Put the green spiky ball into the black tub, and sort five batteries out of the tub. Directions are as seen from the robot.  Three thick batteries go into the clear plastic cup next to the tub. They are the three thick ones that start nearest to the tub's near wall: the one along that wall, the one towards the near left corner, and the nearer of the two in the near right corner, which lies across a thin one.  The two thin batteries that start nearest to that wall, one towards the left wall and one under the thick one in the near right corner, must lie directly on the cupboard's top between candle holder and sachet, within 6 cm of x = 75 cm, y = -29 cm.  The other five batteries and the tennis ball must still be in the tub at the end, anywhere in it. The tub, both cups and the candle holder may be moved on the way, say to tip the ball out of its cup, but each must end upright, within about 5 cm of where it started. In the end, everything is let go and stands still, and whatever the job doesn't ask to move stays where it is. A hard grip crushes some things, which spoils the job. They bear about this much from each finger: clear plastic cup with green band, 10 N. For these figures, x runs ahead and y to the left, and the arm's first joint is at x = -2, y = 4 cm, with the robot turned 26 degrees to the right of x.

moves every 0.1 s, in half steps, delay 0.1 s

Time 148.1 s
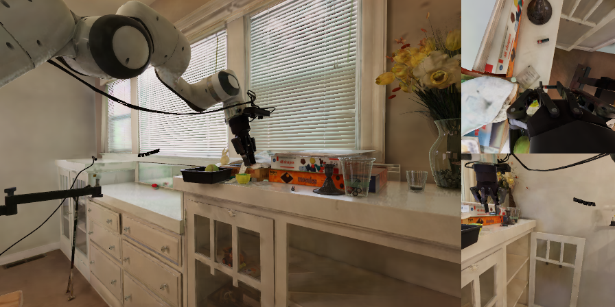C502 R520520454526595485448501415042e439454362

R588498479500496483490
R572500488502496488490
R575508487502496488490
R579514486500498487490
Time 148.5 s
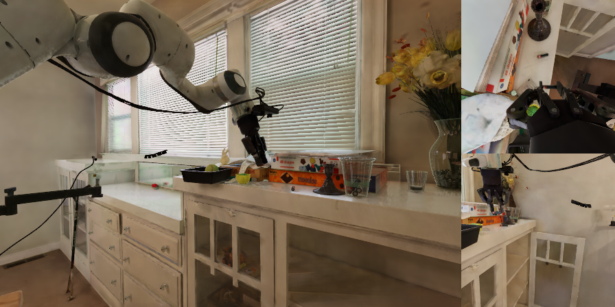C502 R531520447532593482448502415042e441455361

R589518483499498485490
R584538486500498489490
R575550493501496492490
R563556502501496492490
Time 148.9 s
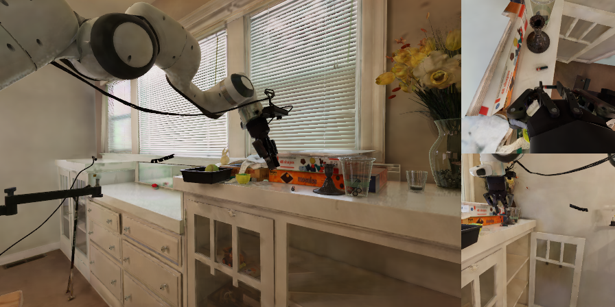C502 R541524440535591478447500415042e444457360

R549546511503496492490
R536540519504496495490
R527532525506496496490
R525526526506496496490
